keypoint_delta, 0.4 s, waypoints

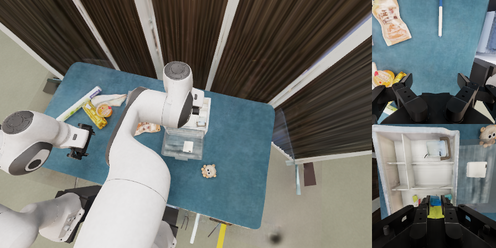R -26 693 259, -1 100 0, -13 0 -99, 20. L -437 724 125, 0 100 0, -15 0 -99, 85. Camera 956, 0 96 29, 100 0 0

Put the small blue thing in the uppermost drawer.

R476507389498500480503500520 L500500500499500496501500504
